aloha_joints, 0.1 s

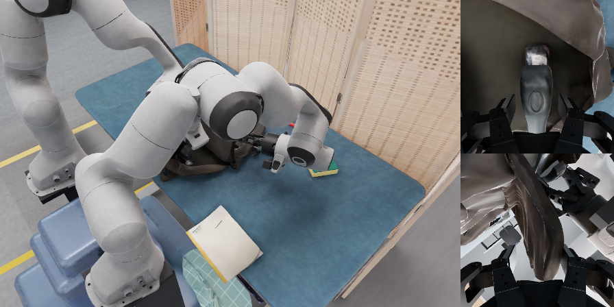R joints -10 44 -2 -103 59 77 21, 495 -120 139, -36 93 -11, -75 -22 62, 50. L joints -4 15 -34 -143 34 138 -23, 338 15 54, -1 31 -95, -100 -3 0, 50. Camera -67 -737 942, 44 52 -73, 76 -65 0
[-0.076, 0.264, -0.590, -2.489, 0.592, 2.409, -0.405, 0.59, -0.172, 0.760, -0.038, -1.799, 1.036, 1.343, 0.375, 0.59]

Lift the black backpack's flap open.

[-0.015, 0.119, -0.641, -2.535, 0.413, 2.389, -0.231, 0.59, -0.172, 0.760, -0.038, -1.799, 1.036, 1.343, 0.375, 0.59]
